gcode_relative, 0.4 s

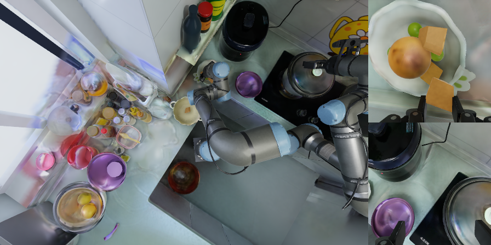R 378 -272 428, 48 0 -88, 0 -100 0, 88. L 494 191 115, 31 14 -94, -77 62 -16, 35. Camera 79 353 1202, 10 -1 -100, -9 -100 0

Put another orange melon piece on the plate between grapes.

T2 G91 G1 X71.9 Y-33.9 Z-42.2 A5.9 B-0.2 C-5.3 S34.2
